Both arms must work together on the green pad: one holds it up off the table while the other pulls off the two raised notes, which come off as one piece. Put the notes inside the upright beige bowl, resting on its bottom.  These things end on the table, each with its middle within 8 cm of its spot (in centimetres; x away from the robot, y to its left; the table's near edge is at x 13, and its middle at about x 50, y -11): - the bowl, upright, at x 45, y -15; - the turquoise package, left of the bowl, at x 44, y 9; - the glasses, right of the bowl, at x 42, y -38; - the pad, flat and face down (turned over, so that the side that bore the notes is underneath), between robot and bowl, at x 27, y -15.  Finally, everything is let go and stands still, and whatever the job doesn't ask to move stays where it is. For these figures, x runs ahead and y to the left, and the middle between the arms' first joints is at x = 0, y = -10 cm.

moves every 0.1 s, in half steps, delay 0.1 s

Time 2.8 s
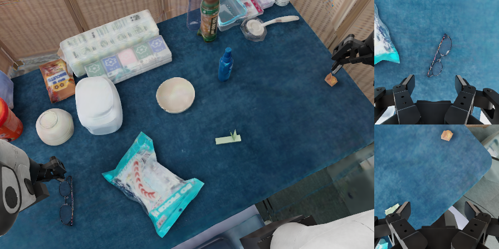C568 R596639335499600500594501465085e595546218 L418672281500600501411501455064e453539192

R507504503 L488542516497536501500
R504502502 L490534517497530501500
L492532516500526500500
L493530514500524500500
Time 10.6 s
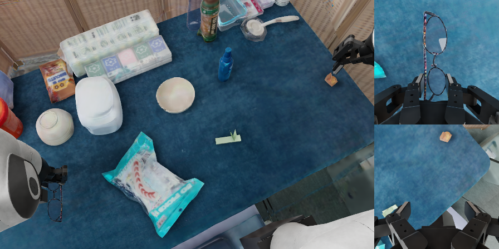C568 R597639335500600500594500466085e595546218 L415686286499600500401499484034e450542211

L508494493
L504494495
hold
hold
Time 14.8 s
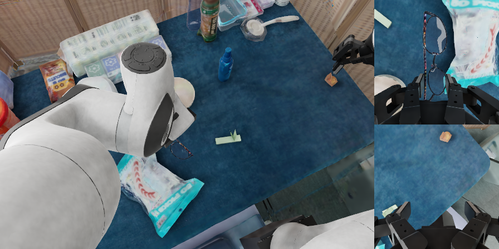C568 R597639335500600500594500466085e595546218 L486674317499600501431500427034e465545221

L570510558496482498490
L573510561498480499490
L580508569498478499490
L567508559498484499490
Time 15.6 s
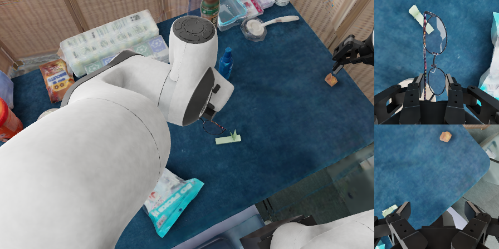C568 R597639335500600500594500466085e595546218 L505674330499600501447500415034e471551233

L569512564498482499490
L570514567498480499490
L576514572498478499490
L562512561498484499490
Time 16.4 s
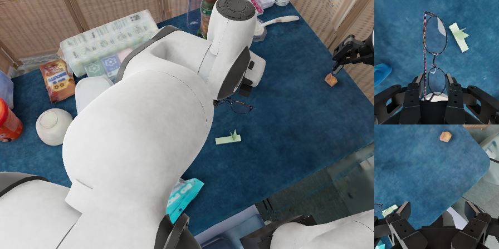C568 R597639335500600500594500466085e595546218 L524679343499600500463500407034e480563245

L520588532
L514574527
L509568527
L510556525
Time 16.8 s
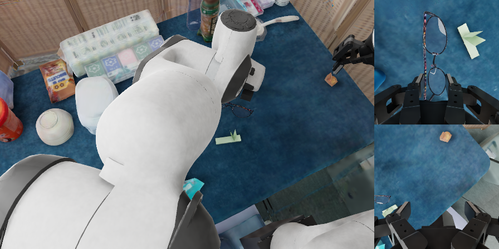C568 R597639335500600500594500466085e595546218 L525689344499600498464497407034e482569250

L510548525
L511536523e498528523
L511532523e499526521
L512528521504500495490
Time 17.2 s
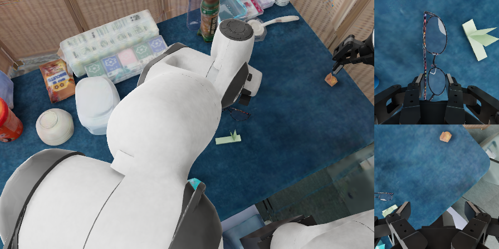C568 R597639335500600500594500466085e595546218 L525696344498600498464497407034e483572253

L513528519504500495490
L513528519503500495490
L513524519503498495490
L513524519503498495490
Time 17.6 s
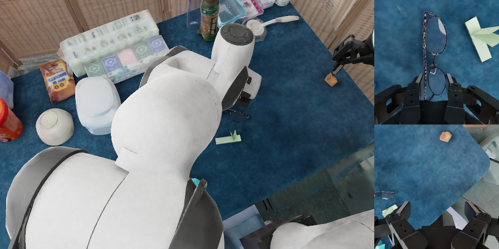C568 R597639335500600500594500466085e595546218 L525699345497600498464497407034e484574254

L513524519503498493490
L513520519505500494490
L511516519503500493490
L512512517503500495514
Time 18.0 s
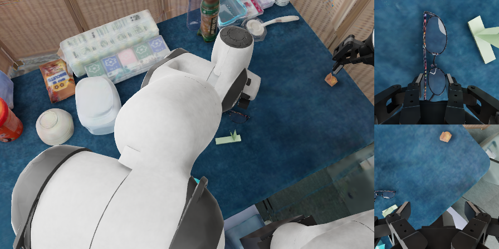C568 R597639335500600500594500466085e595546218 L525701345497600498464497407034e484575255

L512508517503500495508
L512506517503500495508
L512506517503500495500
L508508515
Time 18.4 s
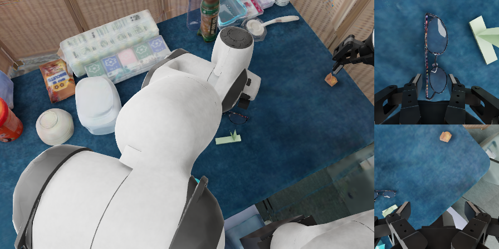C568 R597639335500600500594500466085e595546218 L525701345498600499464498407041e484576255

L506508512
L501506507
L501502503
hold
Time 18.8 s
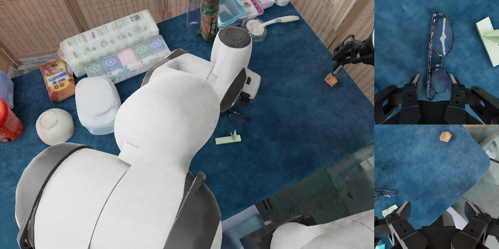C568 R597639335500600500594500466085e595546218 L526702347500600499465499406041e484577256

hold
hold
L499500497500500500512
L499500497500500500512
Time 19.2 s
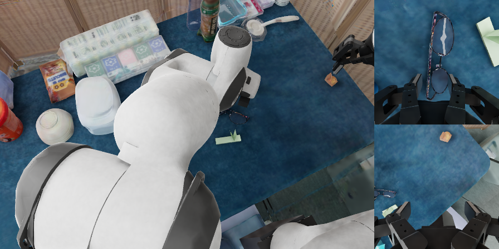C568 R597639335500600500594500466085e595546218 L526702347500600500465499406043e483577256

L498500499500500500508
hold
hold
hold
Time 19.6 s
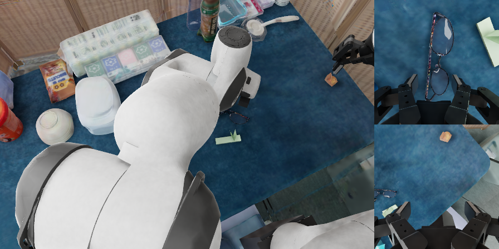C568 R597639335500600500594500466085e595546218 L526702347500600500465499406053e483577256

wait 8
L499482497
L499464497
L499430497
L498398495
L489374468497488501500
L482362440496478500500
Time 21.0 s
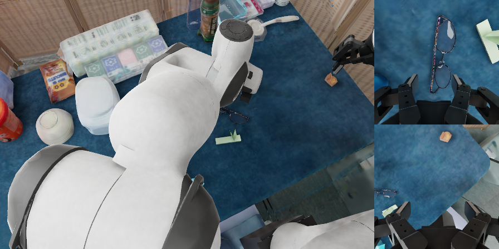C568 R597639335500600500594500466085e595546218 L527695349500600502465502406053e483574254

L472388411496468500508
L465418388495464502508
L464448385495466502505
L462472380495464502506
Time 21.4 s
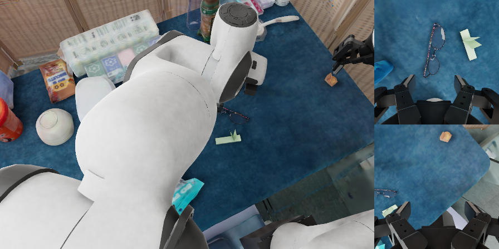C568 R597639335500600500594500466085e595546218 L524680342500600502476502403061e480562245

L466482382496462500506
L466488382498460499500
L467488380500460500505
L467486380500462500505
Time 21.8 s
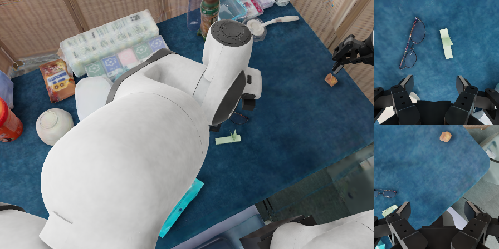C568 R597639335500600500594500466085e595546218 L519678328500600500493500400069e477554236

L467486380500462500500
L475484408501472498500
L475486408501472498500
L474486406501468498500
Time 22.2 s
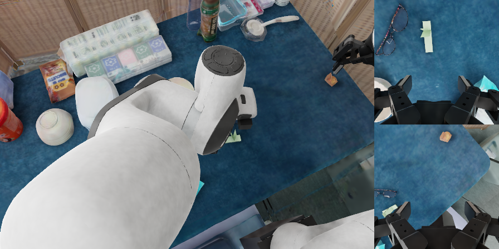C568 R597639335500600500594500466085e595546218 L515678314499600499507499400073e474548226

L476490406501468498500
L475490399501468498508
L475488399501468498508
L478488416501472498500
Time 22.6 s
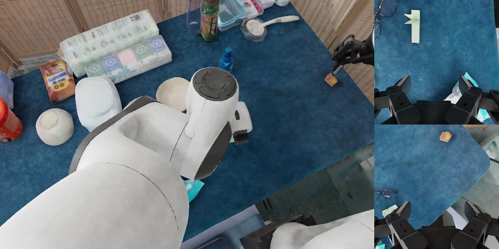C568 R597639335500600500594500466085e595546218 L511678303499600499520499402078e471545219

L481488424501474498500
L486488433503478499500
L487490440501480498500
L492492452501484498500
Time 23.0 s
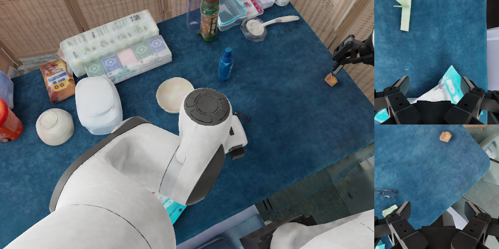C568 R597639335500600500594500466085e595546218 L508677294499600499530500405080e469542211

L494492457501486498500
L496492462501486498500
L498494463501486498500
L499494464501486498500
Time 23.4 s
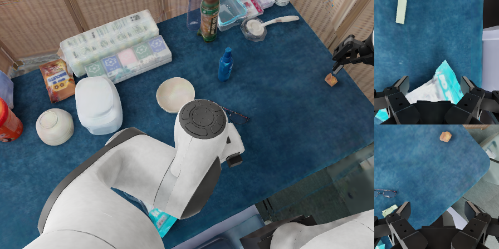C568 R597639335500600500594500466085e595546218 L507677290499600500535500406080e467541207

L501494470501488498500
L501494470501490498504
L501494470501490498500
L502494472501490498500
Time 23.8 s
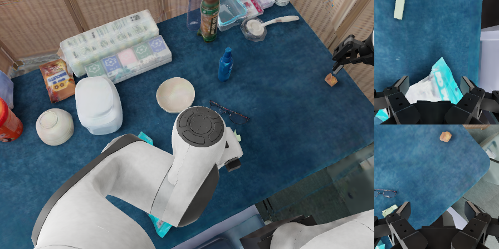C568 R597639335500600500594500466085e595546218 L506677287499600500538500407083e466541205

L502494477499492497500
L505494480499492497500
L506494483498494499500
L505496485
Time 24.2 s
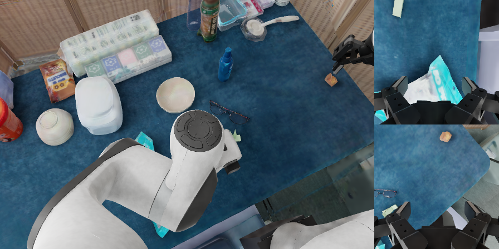C568 R597639335500600500594500466085e595546218 L505677286500600500539500408085e466540204

L507496486
L504496487
L503496490
L499496493
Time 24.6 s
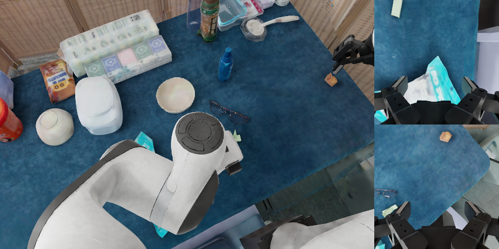C568 R597639335500600500594500466085e595546218 L506677285500600500541500409085e466540203

L497498496
hold
hold
hold
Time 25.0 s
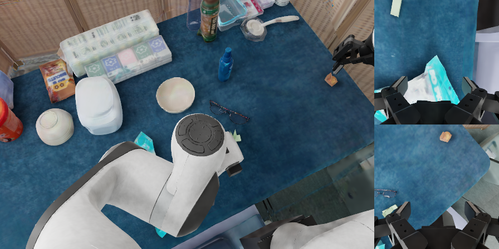C568 R597639335500600500594500466085e595546218 L506676284500600500541500409085e465540202

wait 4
L503518504
L503534504
L504562506
L505588507
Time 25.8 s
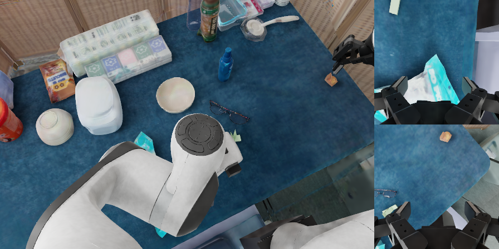C568 R597639335500600500594500466085e595546218 L506677283500600499542499409085e466540203

L505600509
L505602509
L505588509
L506574512
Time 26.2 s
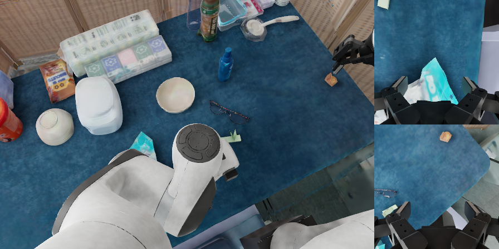C568 R597639335500600500594500466085e595546218 L506689283500600498542498409085e470542212

L505554513
L506540516
L506526516
L507518517
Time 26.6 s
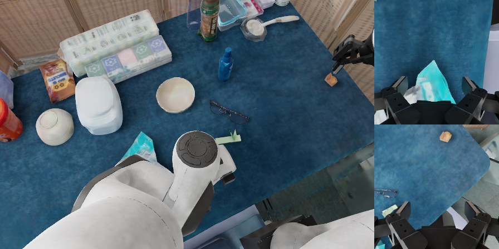C568 R597639335500600500594500466085e595546218 L505696282500600497542498409085e472545218

L507512517506502501464
L506512516506502501464
L506512514504502500468
L506512514504500500478
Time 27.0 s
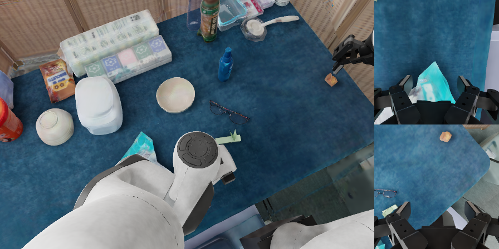C568 R597639335500600500594500466085e595546218 L506696283500600498542499409061e473545219

L506512512503500499488
L503510508
L502506505
L499504502
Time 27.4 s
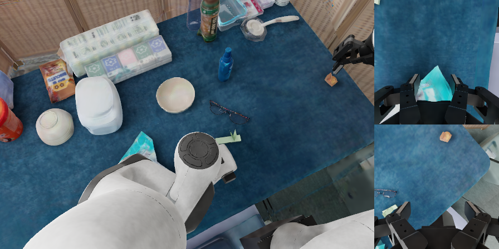C568 R597639335500600500594500466085e595546218 L506698284500600499542499409049e474546221

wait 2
L498496499
L498496499
L498496499
L498496499500500500484
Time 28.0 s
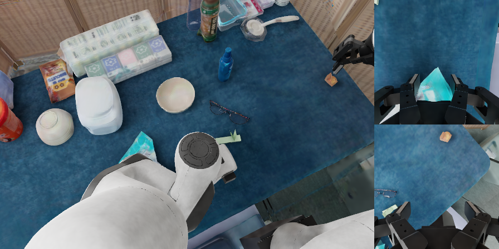C568 R597639335500600500594500466085e595546218 L507698284500600499542499409049e474546222

L498496499500500500484
L498496499500500500488
L498496499500500500493
L498496499500500500493
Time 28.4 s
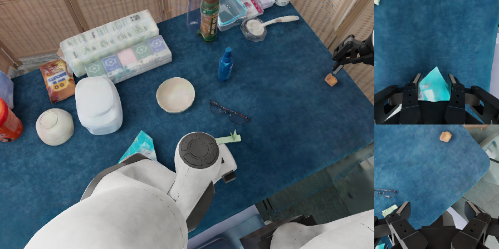C568 R597639335500600500594500466085e595546218 L506698285500600499542500409040e474546222

L498496499500500500493
L498496499
L498496499
L498496499
hold
L499498497500500500460
L500498496
L500500496
L498500495
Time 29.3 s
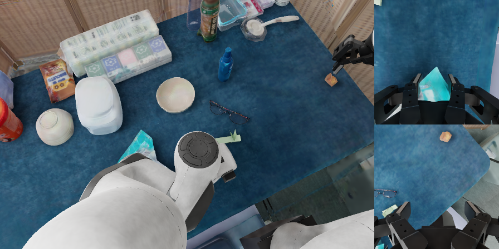C568 R597639335500600500594500466085e595546218 L506697285500600500542500409040e474546221

L498500495
L500500496
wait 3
L500484500
L500466500
L501444498
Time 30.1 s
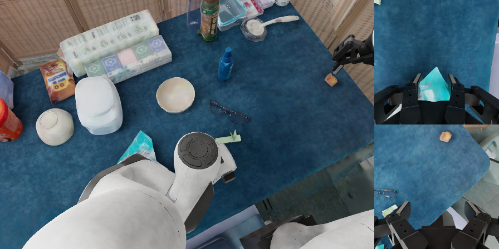C568 R597639335500600500594500466085e595546218 L506697284500600500542500409040e473546220

L501426498
L501432498
L501442498
L500466496
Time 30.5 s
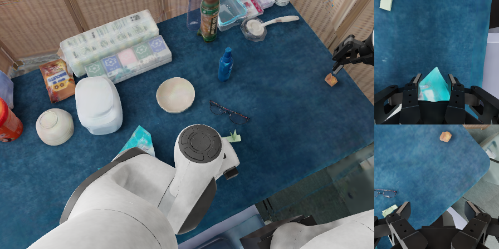C568 R597639335500600500594500466085e595546218 L506687285499600500542500409040e470543213

L501486494
L501498494
L503504495
L504504497
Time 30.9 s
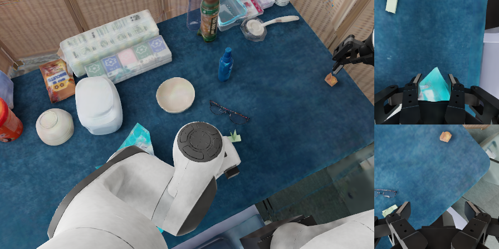C568 R597639335500600500594500466085e595546218 L506685285499600501542501409040e468542210

L503502499
hold
hold
hold
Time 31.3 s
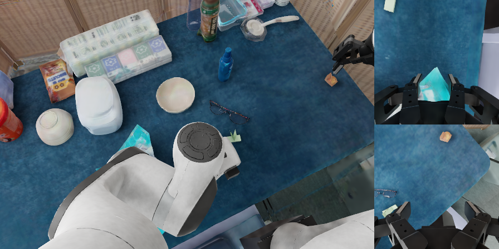C568 R597639335500600500594500466085e595546218 L506685284500600500542500409040e468542209

hold
hold
hold
hold
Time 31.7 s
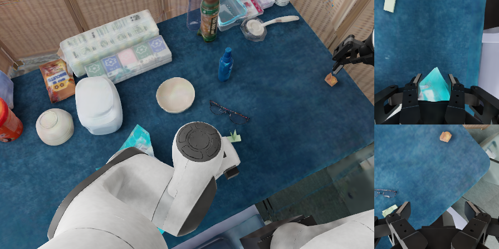C568 R597639335500600500594500466085e595546218 L506685284500600500542500409040e468542209

hold
R479510503499500502500 L483502490
R457520506500500504500 L464502478
R430532511501500507492 L442502463
R411542515504500511492 L423498452502498501490
R400548514503500512494 L415492446
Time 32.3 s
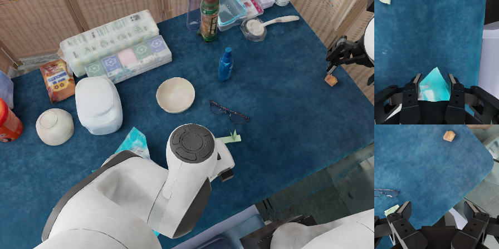C568 R592641336499600501594501466080e595546219 L502686282499600498542498409040e467541209

R421540511501500512500 L434488457505496498490
R424540510501502512495 L431486464508498497490
R421540513503502512495 L425488471508498497490
R411544515503502512500 L415490475508498497490
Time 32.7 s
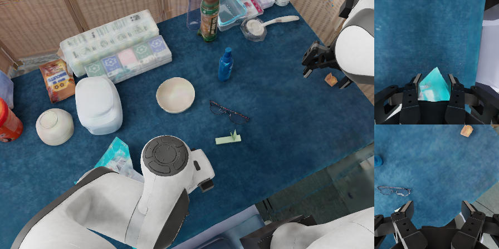C568 R581646337496600502594505467074e595545223 L491686276499600496543497410040e464540203

R426538511501502512500 L430492480508498497490
R424540510501502512495 L430492493507498499490
R421540513501502512495 L428494507507500499490
R411544515503502512500 L419494517509500500490
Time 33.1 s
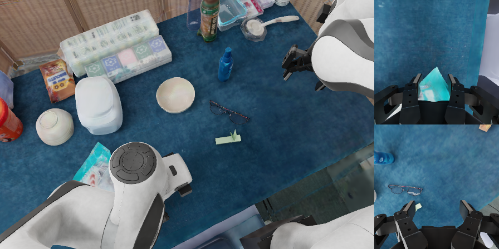C568 R570651339491600504594509467068e595544227 L481685274500600497545497411040e460539198

R428536512502502510500 L435496515506500501490
R426540511500502509495 L439498522506500501490
R422542514502502510495 L443498526506500501490
R413544516501502512500 L441498536506500501490
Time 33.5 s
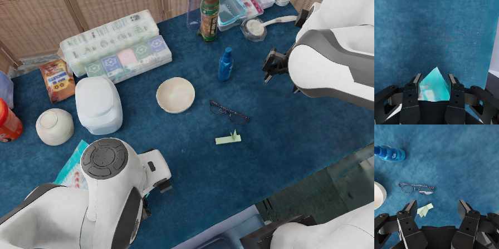C568 R559655340487599505593514467063e593542233 L471685276501600497546497411040e458539198

R430538511502502510500 L450500534505500503490
R430540513500502509495 L452510535
R426542515502502510495 L455520534
R414546517502502510500 L454528536
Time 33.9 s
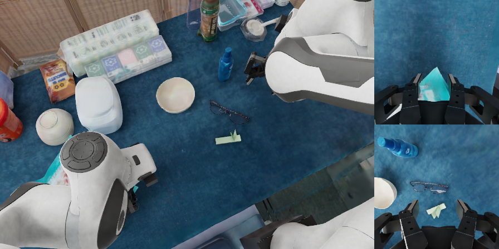C568 R548660342483598506593518467058e590541239 L464684279501600498547498412040e457540199

R434540513503502508500 L461526530
R433542514501502507496 L471536524
R431542518503502508500 L480542519
R431540520503500508500 L486546515
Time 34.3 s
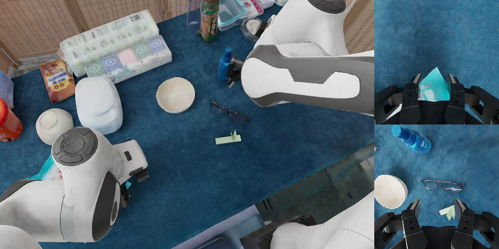C568 R537665342479597507591522466053e585540246 L459687282501600498547498412040e458540205

R424544524505498509500 L490548515
R427544527505498509500 L493546514
R444538529504498506500 L494538513
R454536531505498503493 L496530513
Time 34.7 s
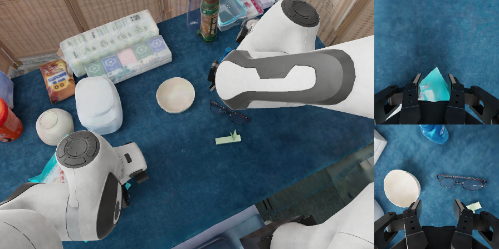C568 R524670342473596508590528466052e578540253 L458693282500600498546498411040e459542211

R461530530505498503493 L498522513
R466526530505496503495 L500516513
R476520526 L503512512
R481518526 L503508512
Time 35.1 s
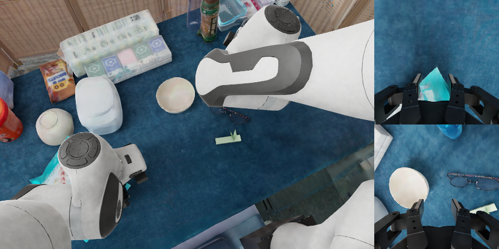C568 R517674344471595509589530466045e570541257 L457696282500600497546498411040e460543215

R483516525 L504508511
R484516524504498502500 L504506511
R485514522 L504506511
R488514521 L505506509
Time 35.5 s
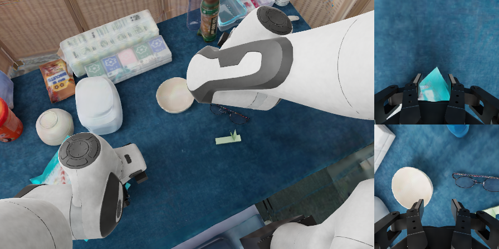C568 R514675345471595509589531466045e566541259 L457696283500600498546498411040e460543216

R488512521506498501500 L505504504503500499514
R484512519506498501500 L501502503502498501508
R485512517506498501500 L499500502500498500508
R490510517
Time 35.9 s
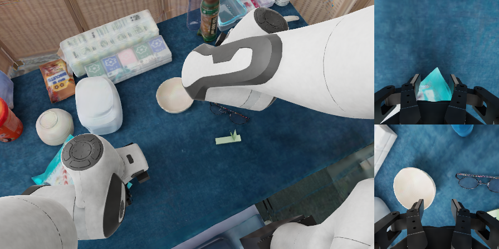C568 R512676345470595509588532466045e564542260 L458697284500600500546500411047e460543217

R494508517
R498506517 L497500496500498500525
R499506515 L497500496500500500525
R499506515 L499500497500500500521
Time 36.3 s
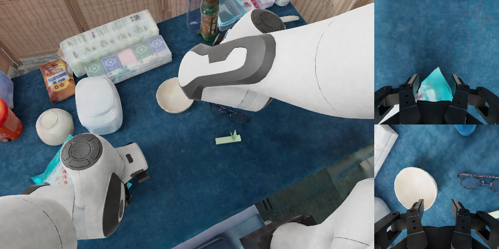C568 R511677346469595510588532466045e562542261 L457697284500600500547500412060e460543217

R499506511 L502500496500500500512
R498504508
R500502504
hold
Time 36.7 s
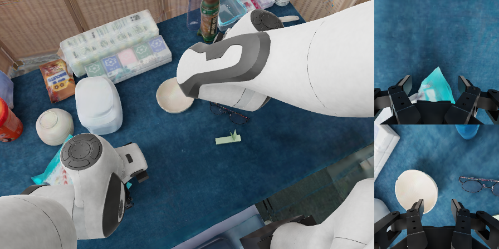C568 R511677347470595511589532467045e561542262 L458697284500600500547500412073e460543217

hold
hold
hold
hold
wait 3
